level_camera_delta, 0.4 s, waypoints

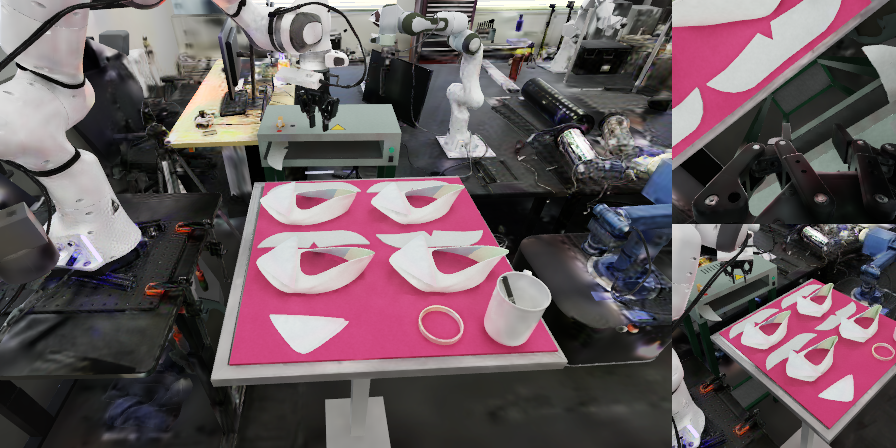R -54 463 1044, 2 100 -3, -81 3 58, 46. Camera 632, 0 63 78, 100 0 0

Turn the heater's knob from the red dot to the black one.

R434480534502465501501
